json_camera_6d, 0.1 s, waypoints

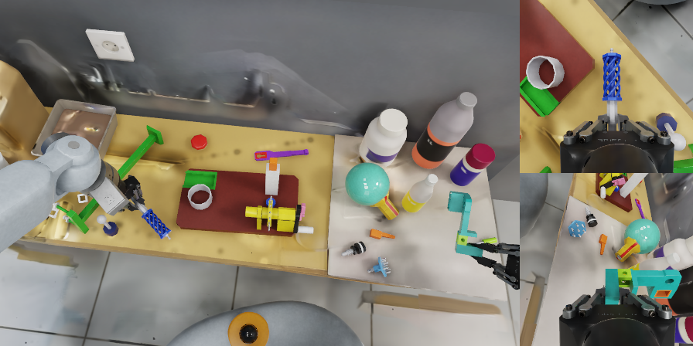R 465 168 893, -50 -15 85, 9 -99 -13, 20. L -296 80 1008, 13 33 93, -73 67 -13, 16. Camera 991, 0 -46 -89
{"right": {"position": [0.465, 0.168, 0.893], "rotation": [-0.861, -0.014, -0.509, 0.091, -0.988, -0.126], "gripper": 0.020}, "left": {"position": [-0.296, 0.080, 1.008], "rotation": [0.669, 0.666, -0.329, -0.731, 0.669, -0.133], "gripper": 0.016}}

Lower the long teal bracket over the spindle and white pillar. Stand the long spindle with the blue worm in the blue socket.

{"right": {"position": [0.455, 0.150, 0.868], "rotation": [-0.873, 0.065, -0.484, 0.014, -0.987, -0.159], "gripper": 0.000}, "left": {"position": [-0.281, 0.078, 0.996], "rotation": [0.630, 0.722, -0.286, -0.767, 0.635, -0.088], "gripper": 0.000}}
